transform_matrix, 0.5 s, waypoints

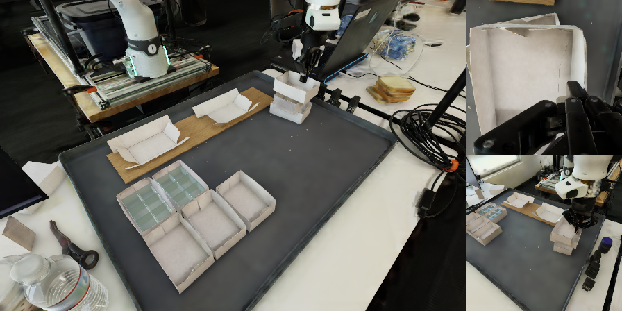R 546 287 107, -1 0 -100, -7 100 0, 2. Camera 919 -362 469, -52 47 -72, 66 75 1
matrix: -0.997 -0.070 -0.008 0.546 -0.070 0.998 -0.002 0.287 0.008 -0.001 -1.000 0.107; gripper: 0.002

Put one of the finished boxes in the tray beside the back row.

matrix: -0.997 -0.071 -0.002 0.543 -0.071 0.997 -0.004 0.285 0.003 -0.004 -1.000 0.138; gripper: 0.000
